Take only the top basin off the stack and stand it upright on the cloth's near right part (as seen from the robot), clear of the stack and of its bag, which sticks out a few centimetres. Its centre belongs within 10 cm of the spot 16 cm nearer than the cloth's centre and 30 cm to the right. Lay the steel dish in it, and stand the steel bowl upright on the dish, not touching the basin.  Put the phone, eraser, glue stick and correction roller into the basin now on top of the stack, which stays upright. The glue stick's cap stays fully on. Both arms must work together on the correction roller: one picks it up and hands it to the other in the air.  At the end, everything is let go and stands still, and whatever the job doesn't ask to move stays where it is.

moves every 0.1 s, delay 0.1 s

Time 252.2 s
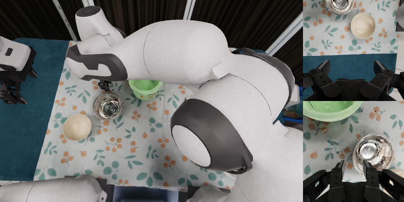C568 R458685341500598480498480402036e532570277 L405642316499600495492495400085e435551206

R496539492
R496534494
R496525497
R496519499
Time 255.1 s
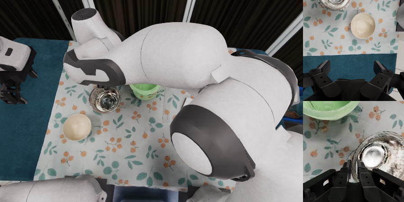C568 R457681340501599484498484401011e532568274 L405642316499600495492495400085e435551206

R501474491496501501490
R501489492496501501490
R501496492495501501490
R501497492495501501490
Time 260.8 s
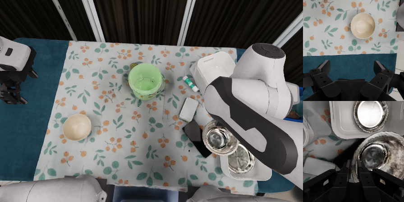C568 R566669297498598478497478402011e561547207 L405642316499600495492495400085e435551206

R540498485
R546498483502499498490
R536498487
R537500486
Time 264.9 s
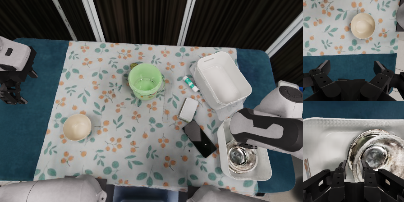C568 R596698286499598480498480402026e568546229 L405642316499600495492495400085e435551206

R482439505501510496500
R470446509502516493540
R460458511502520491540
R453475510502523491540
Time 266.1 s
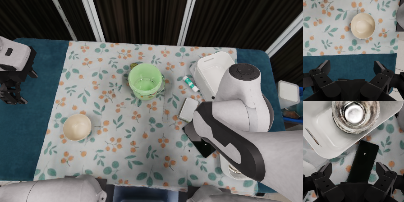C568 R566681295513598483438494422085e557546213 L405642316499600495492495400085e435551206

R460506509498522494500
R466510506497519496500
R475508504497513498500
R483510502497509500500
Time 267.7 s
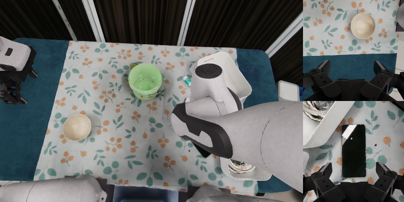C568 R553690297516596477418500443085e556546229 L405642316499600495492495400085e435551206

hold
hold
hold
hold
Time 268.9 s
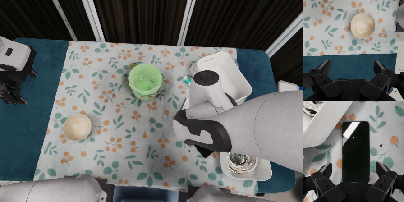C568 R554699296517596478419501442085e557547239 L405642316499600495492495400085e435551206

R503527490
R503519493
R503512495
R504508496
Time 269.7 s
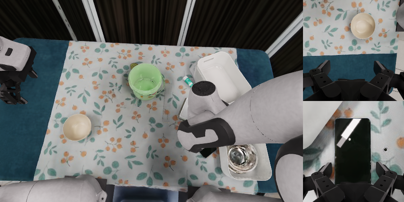C568 R554709293516596477418500442085e560549251 L405642316499600495492495400085e435551206

R504501498
R504501498
R503501498
R502501498
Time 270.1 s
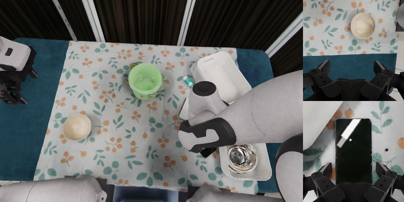C568 R555710293516596477418500443085e560549251 L405642316499600495492495400085e435551206

R500500498500500500460
R499500498500500500460
R499500498500500500460
R499500498500500500460
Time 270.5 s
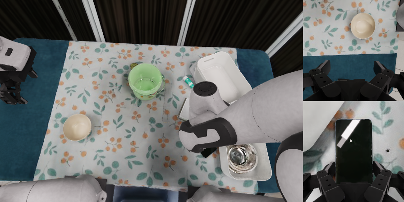C568 R556710293516596477418500443071e561550252 L405642316499600495492495400085e435551206

R499491496500500500460
R499483494500500500460
R499466490500500500460
R501449487
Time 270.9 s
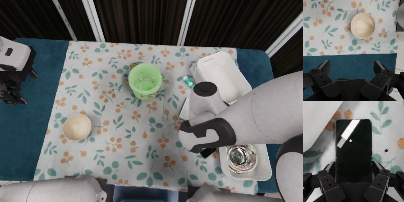C568 R555709292515596476417499444070e560549249 L405642316499600495492495400085e435551206

R502431485
R503419482502497499490
R502418480503497499490
R502421479503497500490
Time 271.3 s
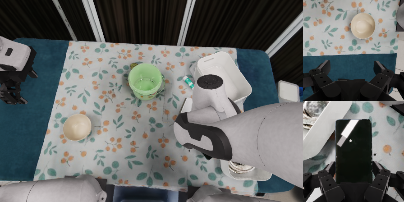C568 R555694290516595474417499445070e556546229 L405642316499600495492495400085e435551206

R502444482503498501490
R501466486502498502490
R500484489501498503490
R499493491499499503490
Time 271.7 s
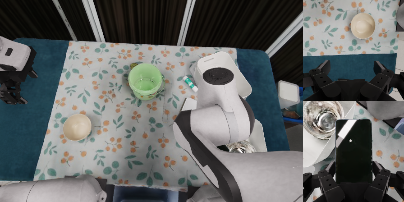C568 R556678287518596478417503444070e554549204 L405642316499600495492495400085e435551206

R498496493498499503490
R497495495498499503490
R497495497
R499495498
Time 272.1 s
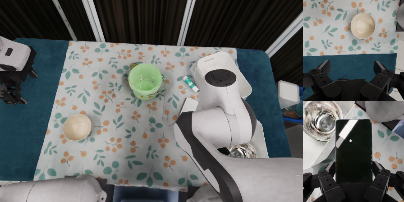C568 R556678285517596477418501443070e554549202 L405642316499600495492495400085e435551206

R500496500
R500497500
hold
hold
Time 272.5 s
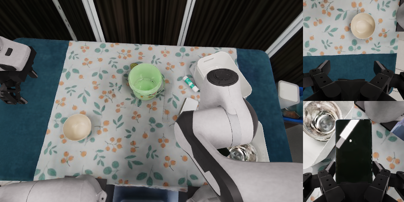C568 R555677285516596477418500443070e554550200 L405642316499600495492495400085e435551206

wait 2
R503497511
R506492522500502500490
R510492536
R513494547499503500490
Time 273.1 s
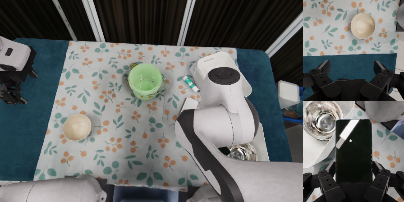C568 R556676287515596478417500444070e554550201 L405642316499600495492495400085e435551206

R516499554498503499490
R513503545498502499490
R512507547498502499490
R512508549498502499490
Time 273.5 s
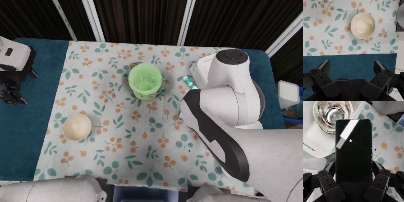C568 R560673298514596478415500447070e553547211 L405642316499600495492495400085e435551206

R513507554499503499490
R511507546499503499490
R512508548499503499490
R513508550499504498490
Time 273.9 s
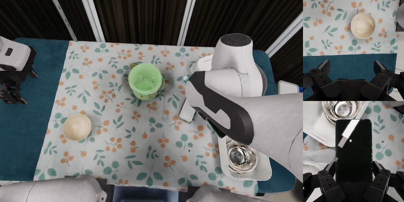C568 R563673309513596477415499448070e555546223 L405642316499600495492495400085e435551206

R514508555500504498490
R512508546499504498490
R512509547499504498490
R513509549499504498490
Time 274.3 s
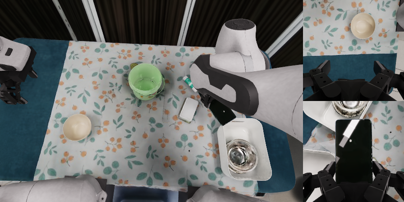C568 R566673320512597477413499450070e558546235 L405642316499600495492495400085e435551206

R515509553498505497490
R513508544498504497490
R513509545498504497490
R514510547498504498490
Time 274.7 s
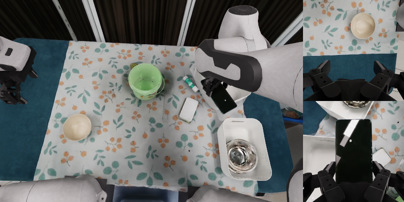C568 R569672332511597477412499453070e562548245 L405642316499600495492495400085e435551206

R515509552498505498490
R513510544498504497490
R514512546498504497490
R515513547498505497490
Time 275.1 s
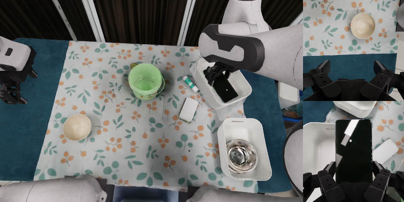C568 R573672343510597477411498455070e565551254 L405642316499600495492495400085e435551206

R516513552498505497490
R514513544498504497490
R514528535498504497490
R513542526498504497490
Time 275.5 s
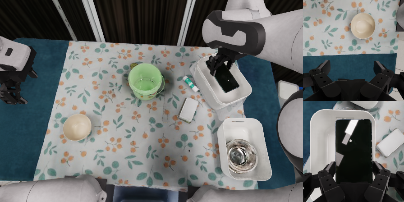C568 R576673355509597477410498457070e568555263 L405642316499600495492495400085e435551206

R513551521498503497490
R512557514499503497490
R510557508500502497490
R508553504500502497490
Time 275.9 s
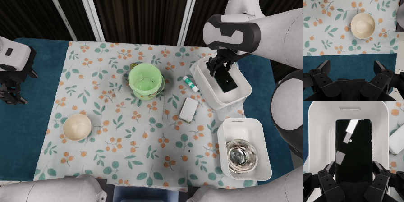C568 R579683358508596474409497459070e570560271 L405642316499600495492495400085e435551206

R506542502500501497490
R504536501501501497490
R504531500501501497490
R503529499502501496490
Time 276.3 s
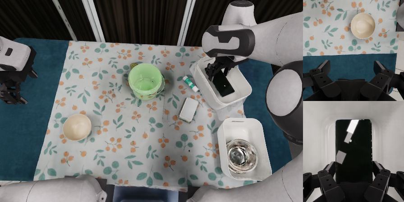C568 R581693357508596473408496460070e572563276 L405642316499600495492495400085e435551206

R503527499501501496490
R503525498501500496490
R502524499501500497490
R502524499501500497490
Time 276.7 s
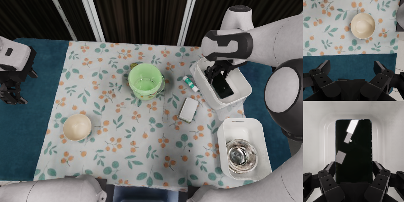C568 R581697357508596473408497460070e573565277 L405642316499600495492495400085e435551206

R502521499501501497490
R502520499501501497490
R501519499501501497490
R501518500502500497490
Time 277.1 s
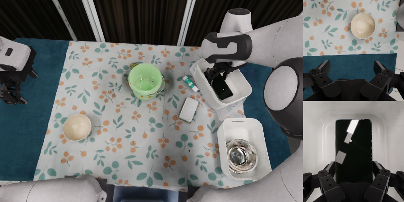C568 R582699356508596473408497460070e573565278 L405642316499600495492495400085e435551206

R501518500502500497490
R501517500501500497490
R501516500501501497490
R501515500501501497514
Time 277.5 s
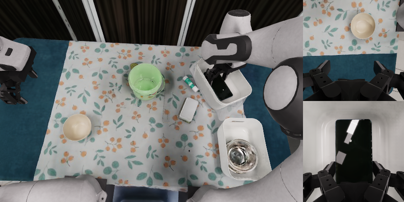C568 R582700356508596474408497460070e573566279 L405642316499600495492495400085e435551206

R501515500501501497508
R501515500501500497508
R500514500
R499511500
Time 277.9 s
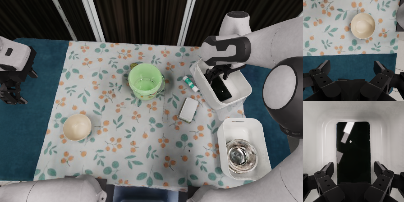C568 R582702356510596474408499460078e573566279 L405642316499600495492495400085e435551206

R499507500
R500502500
hold
R501497501
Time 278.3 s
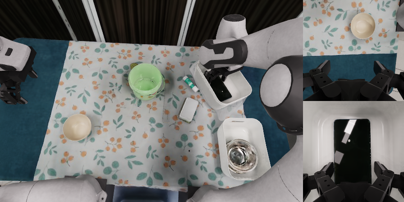C568 R582704356511596474408499460078e573567280 L405642316499600495492495400085e435551206

R501497501
R501497501
R500497501
R500497501
R500497501
R500498500
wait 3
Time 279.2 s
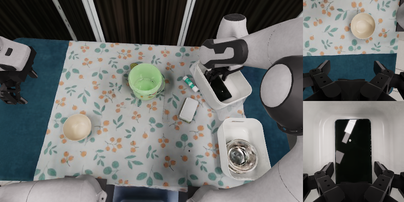C568 R582704356511596475408500460078e573567280 L405642316499600495492495400085e435551206

hold
R499487503
R497474506
R494453511
R491437514
R485435510499493502500
R481441504499486504500
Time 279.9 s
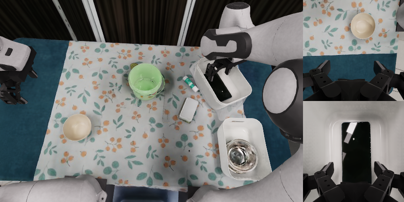C568 R582692360513596476409502460078e571564276 L405642316499600495492495400085e435551206

R479459495498480506500
R479475488498477507500
R481488482497476507500
R483495477497475507500
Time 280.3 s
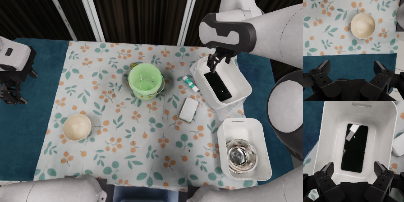C568 R578678362515596479418500443078e568559270 L405642316499600495492495400085e435551206

R484499475498474507507
R485499476499474507507
R485500477500474507500
R486500477500474506500
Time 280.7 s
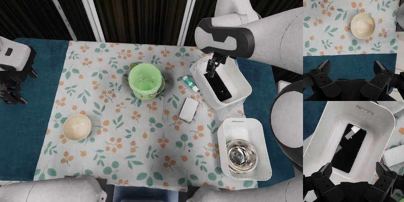C568 R574677357516597480436495424085e567556266 L405642316499600495492495400085e435551206

R486500477500474506500
R487501477501473506500
R488500477501473506500
R488500477501473506500
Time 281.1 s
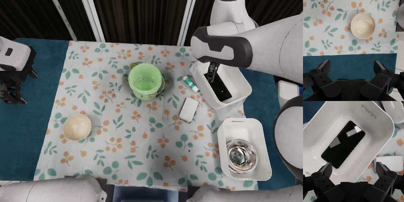C568 R569677352517597484458492409085e565553260 L405642316499600495492495400085e435551206

R488500477500474506500
R488500477500474506500
R487500477500474507500
R487500477501474507500
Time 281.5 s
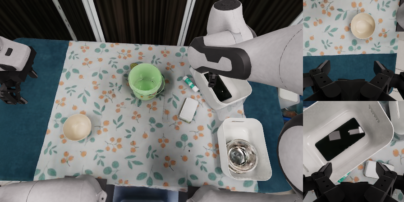C568 R566677348517598488485490402085e563551255 L405642316499600495492495400085e435551206

R487500477501474507500
R487499477501474507500
R487499477500474506500
R487499478501474506500
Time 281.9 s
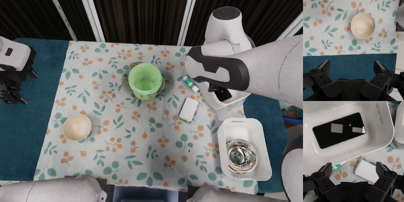C568 R563677343515599492512490401085e562549249 L405642316499600495492495400085e435551206

R486499478501474506500
R486499478501474506500
R486499478501473506500
R485499479501473506500
